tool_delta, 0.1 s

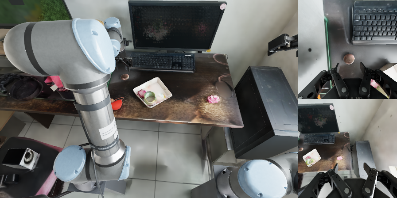R 441 375 430, 6 89 45, 99 -1 -12, 88. L -190 716 715, 0 100 0, 100 0 -9, 74. Camera 790, -3 83 56, 100 4 0

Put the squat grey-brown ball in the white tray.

L498501522500500500499
